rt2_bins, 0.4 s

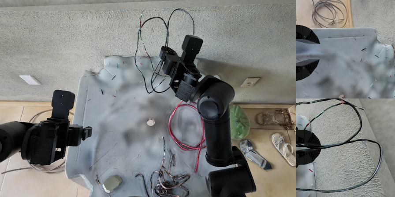R 636 -55 221, 87 25 -43, 10 -94 -33, 7. L 336 238 166, 37 -4 -93, -13 -99 0, 37. Camera 156 17 848, 40 -1 -91, 0 -100 1

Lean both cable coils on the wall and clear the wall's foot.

0 129 104 122 147 126 98 255 136 94 125 128 128 119 157
